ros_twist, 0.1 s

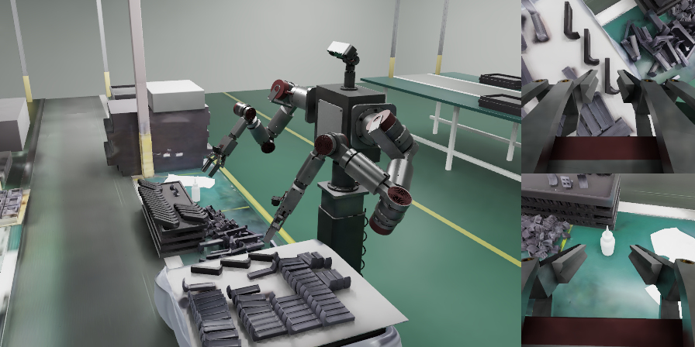R 462 -373 125, 66 12 -74, 18 -98 0, 64. L 450 419 187, 40 -24 -88, -51 -86 0, 31. Camera 930 1680 888, -32 -88 -34, -94 34 0

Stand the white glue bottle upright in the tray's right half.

right_twist: {linear: {x: 0.041, y: 0.012, z: -0.065}, angular: {x: 0.00, y: 0.00, z: 0.00}}
right_gripper: {position: 0.066}
left_twist: {linear: {x: 0.000, y: 0.000, z: 0.000}, angular: {x: 0.00, y: 0.00, z: 0.00}}
left_gripper: {position: 0.032}
